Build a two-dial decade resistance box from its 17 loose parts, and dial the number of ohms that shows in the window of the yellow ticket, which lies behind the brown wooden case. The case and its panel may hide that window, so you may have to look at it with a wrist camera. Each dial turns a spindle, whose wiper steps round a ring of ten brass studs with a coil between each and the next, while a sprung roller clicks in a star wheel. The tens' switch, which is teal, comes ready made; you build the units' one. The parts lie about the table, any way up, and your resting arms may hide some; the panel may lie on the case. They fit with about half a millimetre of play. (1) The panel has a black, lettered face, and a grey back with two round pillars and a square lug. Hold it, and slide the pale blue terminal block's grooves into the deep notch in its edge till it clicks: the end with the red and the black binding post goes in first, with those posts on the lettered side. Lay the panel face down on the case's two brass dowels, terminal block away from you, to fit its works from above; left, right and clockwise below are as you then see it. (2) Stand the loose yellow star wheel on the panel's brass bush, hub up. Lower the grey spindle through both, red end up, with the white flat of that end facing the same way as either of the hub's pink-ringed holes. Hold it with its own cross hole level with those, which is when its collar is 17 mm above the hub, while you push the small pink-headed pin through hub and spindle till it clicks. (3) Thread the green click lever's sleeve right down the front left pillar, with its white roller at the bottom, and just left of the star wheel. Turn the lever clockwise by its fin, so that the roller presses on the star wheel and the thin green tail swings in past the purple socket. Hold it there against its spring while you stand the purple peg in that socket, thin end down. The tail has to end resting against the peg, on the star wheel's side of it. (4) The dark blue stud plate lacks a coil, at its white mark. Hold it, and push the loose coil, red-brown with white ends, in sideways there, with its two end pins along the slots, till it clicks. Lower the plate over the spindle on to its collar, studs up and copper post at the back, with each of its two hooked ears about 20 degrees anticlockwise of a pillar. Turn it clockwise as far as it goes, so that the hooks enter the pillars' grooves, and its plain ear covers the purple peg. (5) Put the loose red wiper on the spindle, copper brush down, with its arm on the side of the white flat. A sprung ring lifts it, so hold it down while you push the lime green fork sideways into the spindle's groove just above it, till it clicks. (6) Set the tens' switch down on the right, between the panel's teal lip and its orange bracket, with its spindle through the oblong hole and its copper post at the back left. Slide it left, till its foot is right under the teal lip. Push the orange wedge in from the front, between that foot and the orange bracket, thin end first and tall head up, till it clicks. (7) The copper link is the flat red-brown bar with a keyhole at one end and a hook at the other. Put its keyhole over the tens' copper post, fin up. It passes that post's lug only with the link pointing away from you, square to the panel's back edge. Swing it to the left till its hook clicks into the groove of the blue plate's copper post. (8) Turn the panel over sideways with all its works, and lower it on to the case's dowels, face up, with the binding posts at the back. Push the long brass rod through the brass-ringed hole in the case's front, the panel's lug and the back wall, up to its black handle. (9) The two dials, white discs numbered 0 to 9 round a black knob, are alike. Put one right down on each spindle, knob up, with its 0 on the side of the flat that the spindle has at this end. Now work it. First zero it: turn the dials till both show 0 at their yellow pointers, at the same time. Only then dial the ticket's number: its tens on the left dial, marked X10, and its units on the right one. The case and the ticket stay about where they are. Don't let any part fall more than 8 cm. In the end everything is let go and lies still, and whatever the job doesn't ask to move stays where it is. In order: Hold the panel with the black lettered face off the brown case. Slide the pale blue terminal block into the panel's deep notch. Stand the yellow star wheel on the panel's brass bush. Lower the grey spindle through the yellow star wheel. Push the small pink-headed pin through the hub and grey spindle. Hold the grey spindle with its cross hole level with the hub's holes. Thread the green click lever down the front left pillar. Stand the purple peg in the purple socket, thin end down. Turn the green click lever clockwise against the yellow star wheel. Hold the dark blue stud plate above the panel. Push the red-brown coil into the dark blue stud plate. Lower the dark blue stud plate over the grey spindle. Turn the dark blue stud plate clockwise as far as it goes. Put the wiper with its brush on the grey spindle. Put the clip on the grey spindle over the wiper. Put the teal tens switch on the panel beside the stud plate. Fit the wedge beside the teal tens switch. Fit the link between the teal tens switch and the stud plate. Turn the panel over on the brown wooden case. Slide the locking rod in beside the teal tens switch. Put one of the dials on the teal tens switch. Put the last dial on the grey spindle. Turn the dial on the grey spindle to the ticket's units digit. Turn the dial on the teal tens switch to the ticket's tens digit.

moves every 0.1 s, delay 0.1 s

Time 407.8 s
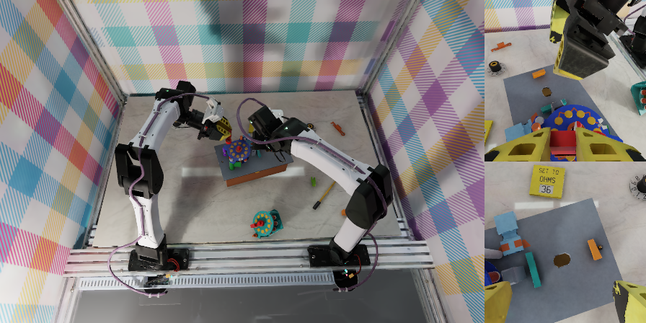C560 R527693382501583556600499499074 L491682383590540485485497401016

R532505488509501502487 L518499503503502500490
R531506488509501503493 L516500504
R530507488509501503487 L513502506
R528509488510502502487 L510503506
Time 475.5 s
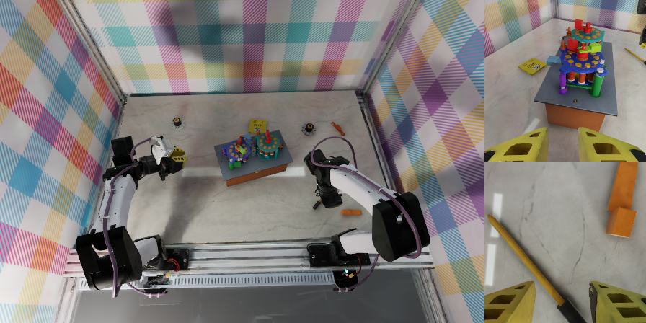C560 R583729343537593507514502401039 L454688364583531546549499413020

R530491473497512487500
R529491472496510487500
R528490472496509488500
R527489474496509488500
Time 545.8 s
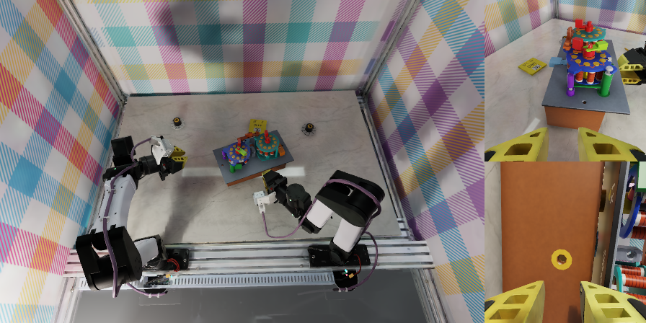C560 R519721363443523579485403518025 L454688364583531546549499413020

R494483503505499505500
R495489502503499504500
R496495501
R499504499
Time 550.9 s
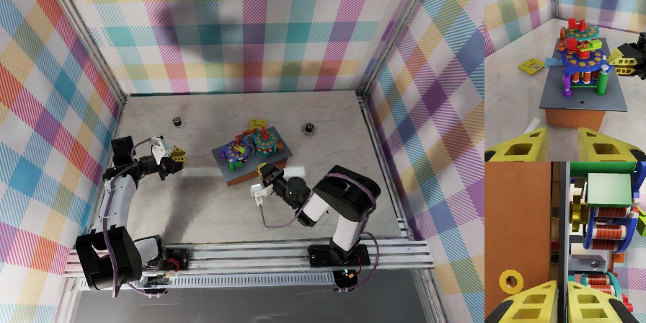C560 R514713368436511576492401507006 L454688364583531546549499413020

R501510497498500497495
R501510497498500497495
R501510497498500497495
R502510498498500497495
R502510499498500497495
R502510499498500497495
R501509498498500497495
R501508498498500497495
R501508499498500497495
R501507500498500497495
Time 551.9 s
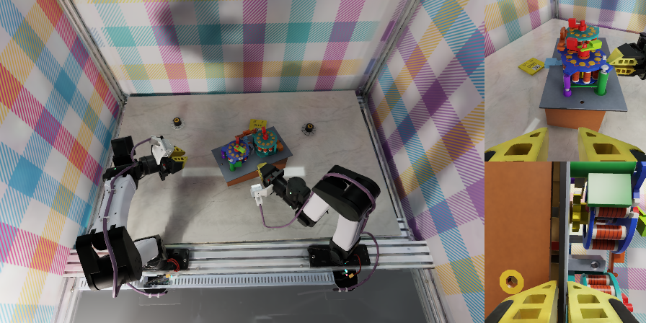C560 R514713368436511576492401507006 L454688364583531546549499413020

R501507500498500497495
R501507500498500497495
R501507499498500497495
R500507499498500497495
R500507499498500498495
R501507500498500498495
R502507500498500498495
R501507500498500498495
R500507499498500498495
R500499500498500501495
R500492501497501505495
R501488501498501505495
R501485500498501505495
R500480499500500506495
R499475498502500507495
R499467499504501509495
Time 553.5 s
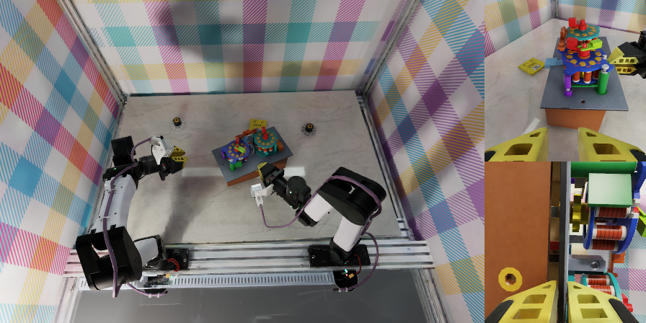C560 R514713368436513576490401508006 L454688364583531546549499413020

R500458500506502512495
R499446501506502516495
R498435502507503521495
R497422504505505528495
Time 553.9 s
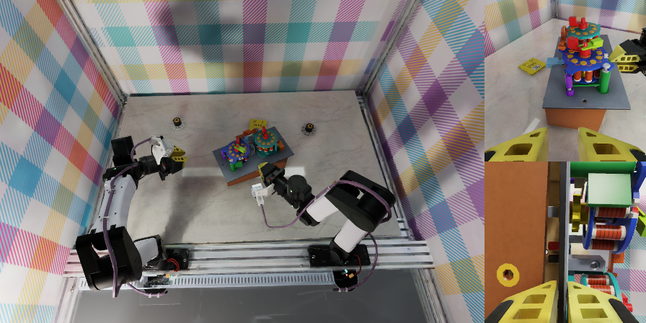C560 R515711367436516575488401511006 L454688364583531546549499413020

R496411505502506535495
R495400508501507544496
R495391510500509553496
R496388512499510561496
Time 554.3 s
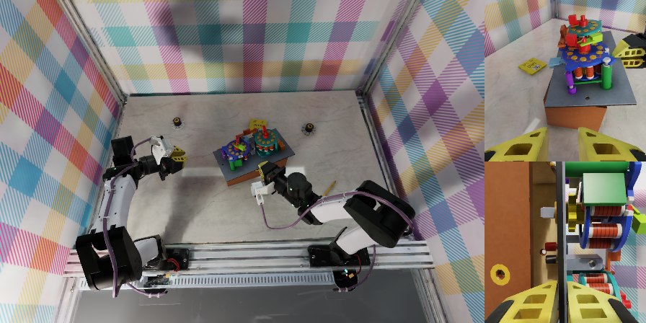C560 R515708366438520576492402520005 L454688364583531546549499413020

R496381514499511568496
R498380514498511576496
R500382512497511581496
R501389510495510585496
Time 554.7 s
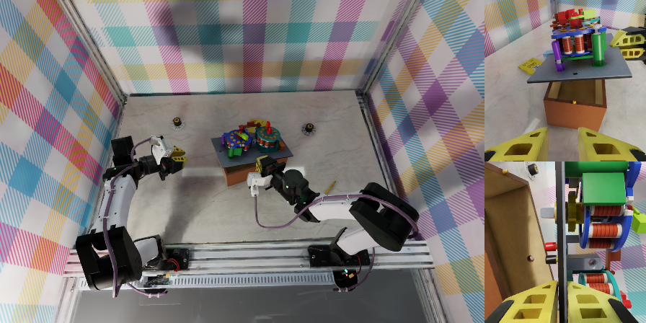C560 R513700369443514581517406529005 L454688364583531546549499413020

R502398508494508588496
R501408504493505590496
R499417501492502592496
R497426497491498593496
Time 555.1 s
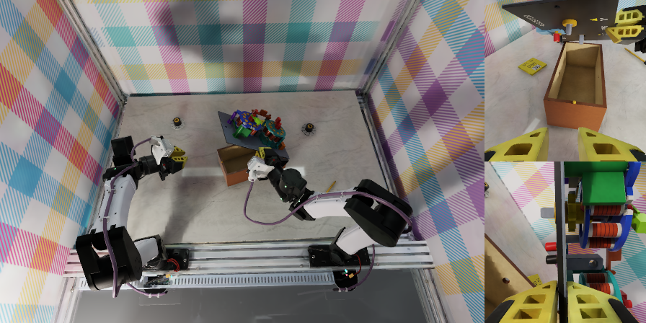C560 R515690374456499590558423527005 L454688364583531546549499413020

R493433494491494595496
R490439490490491597496
R487444487489489601495
R484448484488487605495
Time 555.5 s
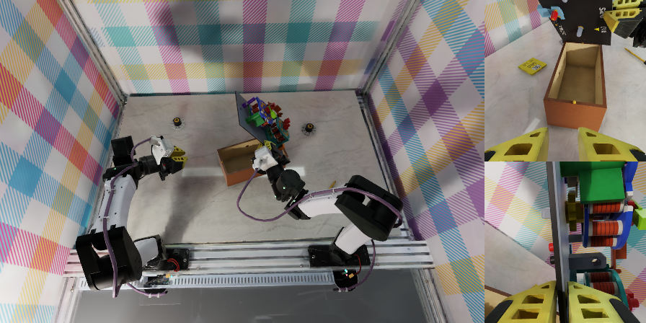C560 R518685377471489595584450520007 L454688364583531546549499413020

R482450482488486610494
R481453479487486615493
R480456477486486621492
R479460476486486625492
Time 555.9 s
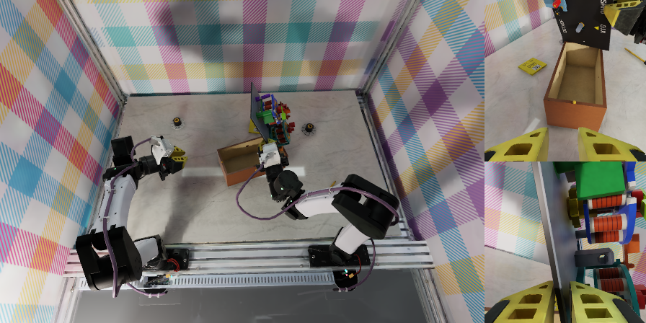C560 R520683378481487597596477516010 L454688364583531546549499413020

R480464476485487629491
R485470478483491629490
R492477481481494627491
R495480484481498621500
